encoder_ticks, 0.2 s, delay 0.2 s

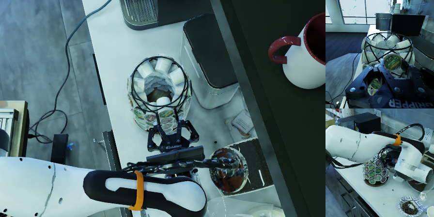R joints -7 38 -4 -83 69 78 52, 639 154 244, -21 95 -23, 98 21 0, 48. Camera 628 -86 1157, 0 27 -96, 100 0 0
1973,2475,1999,1102,2831,2933,2639,48

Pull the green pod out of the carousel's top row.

1960,2501,1998,1149,2821,2902,2649,37
